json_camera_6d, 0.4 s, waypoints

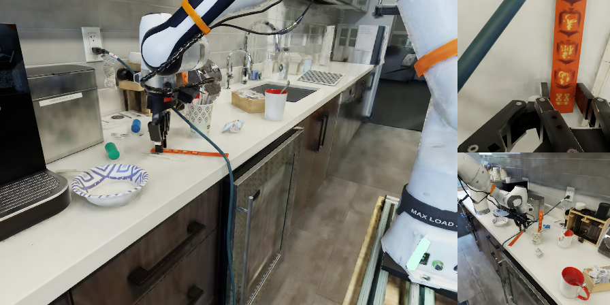R -196 -19 859, -5 92 39, -6 38 -92, 34. Camera 343, 5 -92 -39
{"arm": {"position": [-0.196, -0.019, 0.859], "rotation": [0.997, 0.074, -0.037, -0.062, 0.382, -0.922], "gripper": 0.034}}

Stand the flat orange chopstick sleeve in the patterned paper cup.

{"arm": {"position": [-0.196, -0.010, 0.863], "rotation": [0.996, 0.075, -0.040, -0.065, 0.383, -0.922], "gripper": 0.034}}
